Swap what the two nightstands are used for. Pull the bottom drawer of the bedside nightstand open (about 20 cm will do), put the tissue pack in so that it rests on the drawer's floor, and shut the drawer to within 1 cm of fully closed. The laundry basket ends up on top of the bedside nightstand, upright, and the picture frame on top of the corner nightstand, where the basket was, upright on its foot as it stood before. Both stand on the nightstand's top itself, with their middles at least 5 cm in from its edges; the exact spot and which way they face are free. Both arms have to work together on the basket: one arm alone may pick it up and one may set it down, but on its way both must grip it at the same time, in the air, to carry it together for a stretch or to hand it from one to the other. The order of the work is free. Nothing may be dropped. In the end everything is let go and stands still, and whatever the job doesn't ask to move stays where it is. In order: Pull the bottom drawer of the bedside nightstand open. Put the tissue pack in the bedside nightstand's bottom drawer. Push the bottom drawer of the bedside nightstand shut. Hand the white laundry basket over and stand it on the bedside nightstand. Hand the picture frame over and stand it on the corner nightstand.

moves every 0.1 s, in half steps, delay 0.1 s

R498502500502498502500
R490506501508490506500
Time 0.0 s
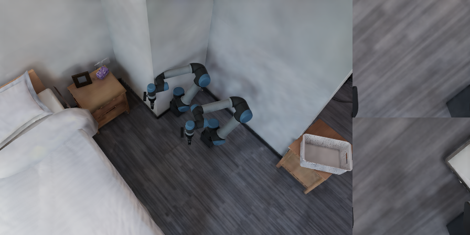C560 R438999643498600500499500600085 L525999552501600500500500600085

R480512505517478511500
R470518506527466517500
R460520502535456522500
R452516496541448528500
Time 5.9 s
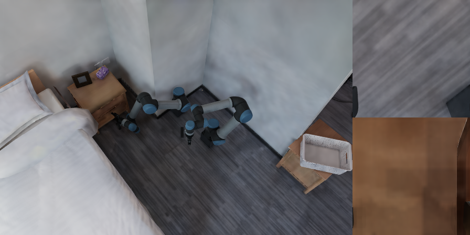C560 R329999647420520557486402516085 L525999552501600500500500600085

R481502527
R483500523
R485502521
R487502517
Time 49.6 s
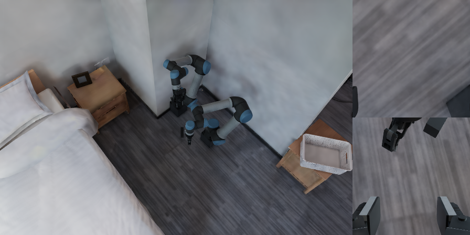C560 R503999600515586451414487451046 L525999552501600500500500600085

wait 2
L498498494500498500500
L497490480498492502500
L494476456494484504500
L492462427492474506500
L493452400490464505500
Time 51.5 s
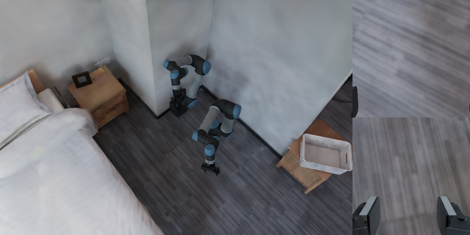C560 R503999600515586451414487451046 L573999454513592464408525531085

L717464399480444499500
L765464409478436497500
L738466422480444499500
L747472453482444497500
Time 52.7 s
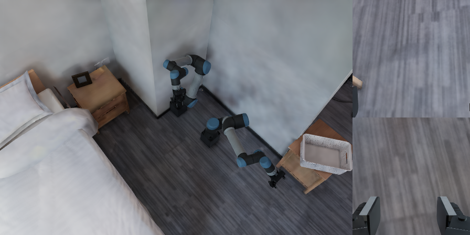C560 R503999600515586451414487451046 L707999438559575470434524428085

L694498592486460491500
L695500608486458491500
L743498651483448489500
L699502640487456489500
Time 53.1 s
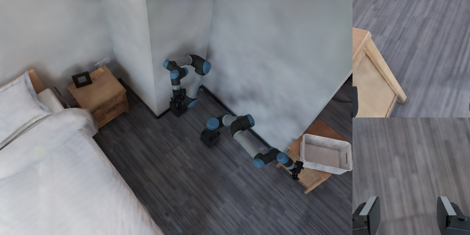C560 R503999600515586451414487451046 L747999457571569483459519411085

L654504624488464491500
L611504596492474494500
L567504559496484496500
L529504524498494498500
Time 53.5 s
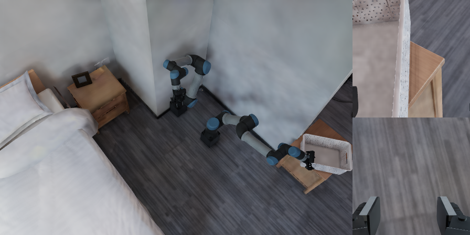C560 R503999600515586451414487451046 L774999478577564494480514403085

L508504504
hold
hold
hold
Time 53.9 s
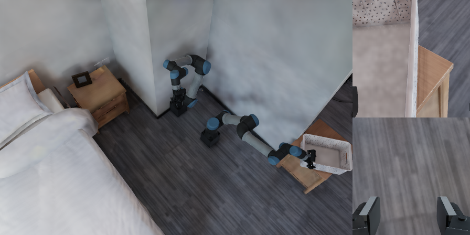C560 R503999600515586451414487451046 L776999480577564495482514403085

L506504502500500500492
L510508501500498500492
L516516499500498500477
L520520497500498500484
L522524497500500500469
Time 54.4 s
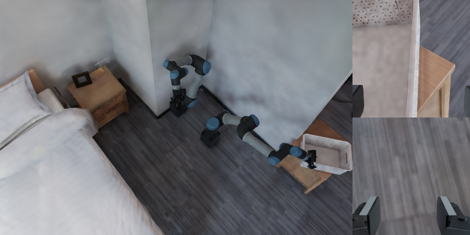C560 R503999600515586451414487451046 L778999480577563495482514403070

L522522495500500500483
L522524497500500500475
L522526497500500500489
L520528499502500500491
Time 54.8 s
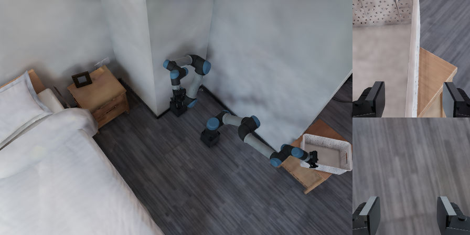C560 R503999600515586451414487451046 L781999479577563495483514402041

L518528497
L514522499
L512520499
L512520501
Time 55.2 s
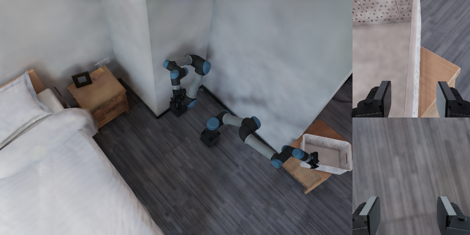C560 R503999600515586451414487451046 L784999479577563496483514403036

L512524499
L510518499
L508518498
L508518500
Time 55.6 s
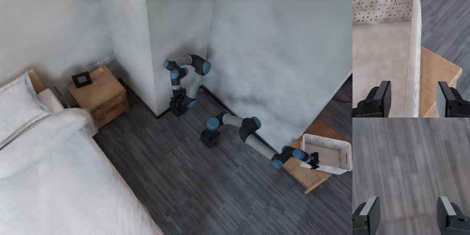C560 R503999600515586451414487451046 L786999479577563496483514403036

L508520500
L508518498
L508518498
L508518498
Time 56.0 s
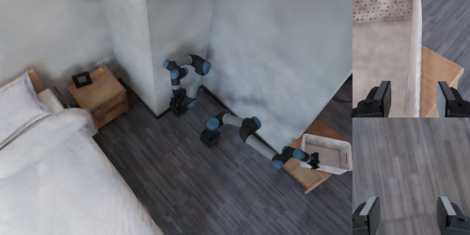C560 R503999600515586451414487451046 L787999480577563496483514403036

L508514498
L506516498
L506514498
L506512500
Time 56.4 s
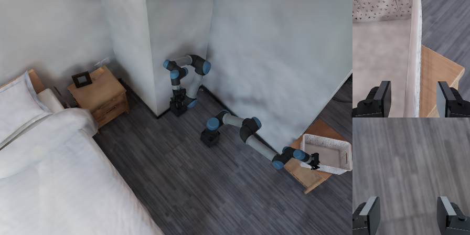C560 R503999600515586451414487451046 L788999479577563496483514403036

L506508500
L504510500
L504510498
L504510498
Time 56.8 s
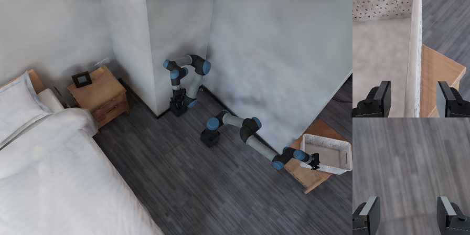C560 R503999600515586451414487451046 L789999480577563496483514403036

L504508498
L504508500
L504508500
L504510500
